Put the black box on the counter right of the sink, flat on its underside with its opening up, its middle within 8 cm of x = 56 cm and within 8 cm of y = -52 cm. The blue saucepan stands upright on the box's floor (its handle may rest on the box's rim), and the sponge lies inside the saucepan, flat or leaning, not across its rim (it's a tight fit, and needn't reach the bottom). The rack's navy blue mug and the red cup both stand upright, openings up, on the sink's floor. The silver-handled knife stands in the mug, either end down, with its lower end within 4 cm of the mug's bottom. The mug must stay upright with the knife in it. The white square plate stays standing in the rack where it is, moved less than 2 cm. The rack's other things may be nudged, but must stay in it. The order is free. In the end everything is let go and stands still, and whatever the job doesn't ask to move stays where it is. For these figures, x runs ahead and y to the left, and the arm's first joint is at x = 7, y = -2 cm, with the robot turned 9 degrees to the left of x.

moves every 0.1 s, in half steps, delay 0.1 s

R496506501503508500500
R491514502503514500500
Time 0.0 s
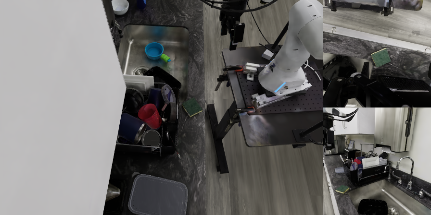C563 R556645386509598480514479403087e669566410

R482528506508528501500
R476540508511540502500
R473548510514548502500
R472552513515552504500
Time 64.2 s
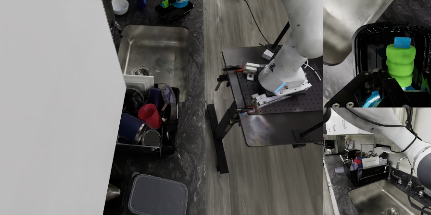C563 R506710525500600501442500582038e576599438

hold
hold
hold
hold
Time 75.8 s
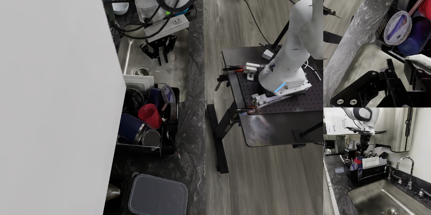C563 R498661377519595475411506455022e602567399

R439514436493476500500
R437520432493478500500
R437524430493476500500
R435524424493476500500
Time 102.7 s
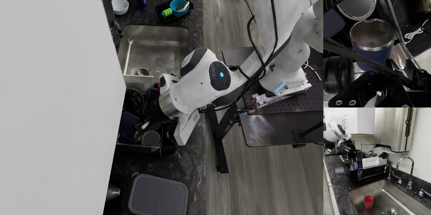C563 R477669317438579499453462420026e603571378

R498522461497500510500
R497522460497500510500
R497522460497500510500
R497522460497500510500
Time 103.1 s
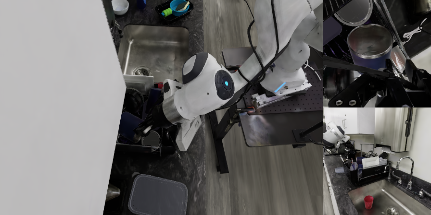C563 R478671315436577499453460422026e603571376

R497524460497498510500
R497522462496498508500
R495518466498496507500
R496514471498496504500
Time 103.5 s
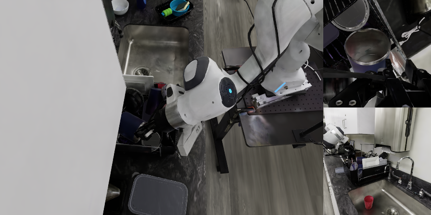C563 R478672313434575500452457423026e602572374

R494512472498496504500
R495510474498496504500
R495512474498496504500
R496512478
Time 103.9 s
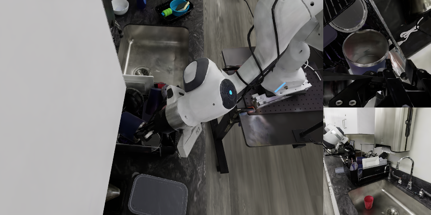C563 R478672311433574499453456423026e602573373

R496510485
R497504492
hold
R500496503
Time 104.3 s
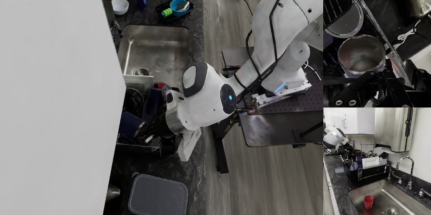C563 R477674309432573498455456423026e601574371

R502496503
R504498502
R504498502
R504498502
R504498502
R504498502
R504498502
R504498502
R504498502
R504498502
R504498502
R504500502
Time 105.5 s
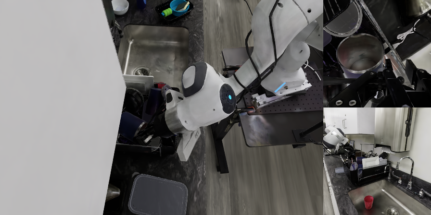C563 R477674309432573498455456423026e601574371

R504502502
R504502502
R504502502
hold
hold
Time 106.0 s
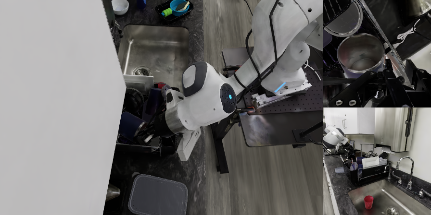C563 R477674310432573498455456423026e601574372

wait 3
R500512500
R500524500
R502548499502502503500
R499566496
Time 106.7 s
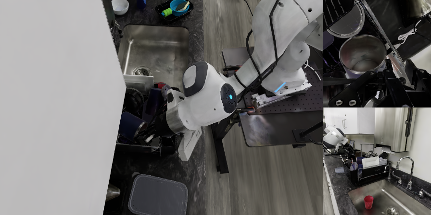C563 R479675310432574498454456423026e601574371

R495560494
R482558496
R470550500500502503500
R464538499
